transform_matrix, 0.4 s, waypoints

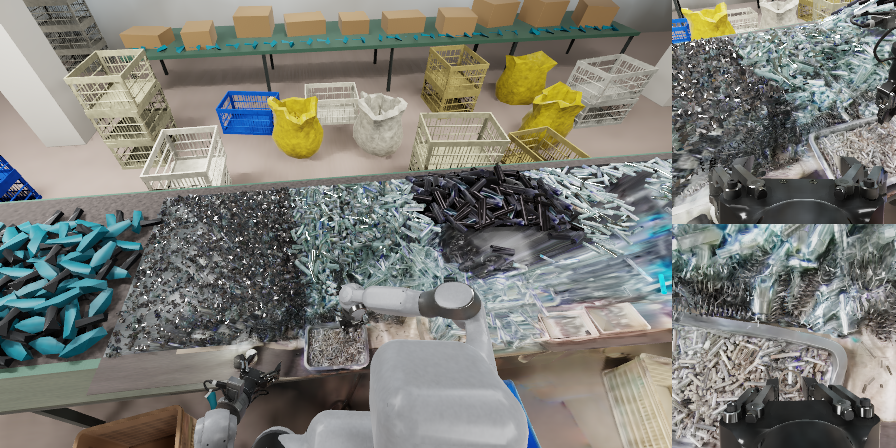R 471 49 32, 0 0 -100, 28 -96 0, 23. L 309 328 192, 80 -21 -56, -26 -96 -2, 88. Camera -48 77 1264, 67 3 -74, 4 -100 -1
right matrix: 0.959 0.282 0.002 0.471 0.282 -0.959 0.004 0.049 0.003 -0.003 -1.000 0.032; gripper: 0.023
left matrix: 0.537 -0.264 0.801 0.309 -0.162 -0.964 -0.209 0.328 0.828 -0.018 -0.561 0.192; gripper: 0.088

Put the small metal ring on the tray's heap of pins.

right matrix: 0.962 0.272 0.001 0.470 0.272 -0.962 0.007 0.056 0.003 -0.007 -1.000 0.021; gripper: 0.039
